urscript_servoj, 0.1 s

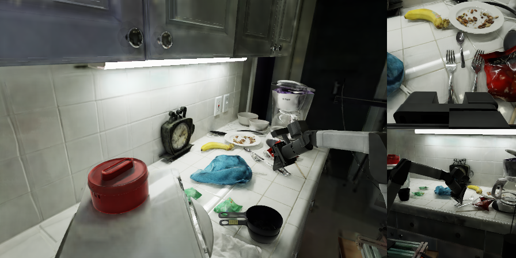R joints -41 118 99 -27 -13 -12, 421 -327 13, 66 -27 -70, -40 -92 -2, 12. Camera 271 577 507, 51 -78 -36, -83 -56 3
servoj([-0.7167, 2.0586, 1.7280, -0.4706, -0.2295, -0.2054])
rq_move(213)

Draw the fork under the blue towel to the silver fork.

servoj([-0.7153, 2.0357, 1.7061, -0.4811, -0.2010, -0.1963])
rq_move(255)
